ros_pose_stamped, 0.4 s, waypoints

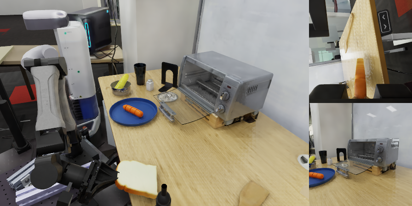R 16 -302 69, 59 -71 -38, -25 29 -92, 10. Camera -186 -650 562, 61 60 -52, 70 -71 0
pose: {position: {x: 0.0158, y: -0.3018, z: 0.0695}, orientation: {x: -0.284, y: 0.782, z: -0.522, w: 0.188}}
gripper: {position: 0.0100}

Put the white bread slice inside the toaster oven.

pose: {position: {x: 0.1416, y: -0.2882, z: 0.1337}, orientation: {x: -0.350, y: 0.715, z: -0.545, w: 0.264}}
gripper: {position: 0.0061}
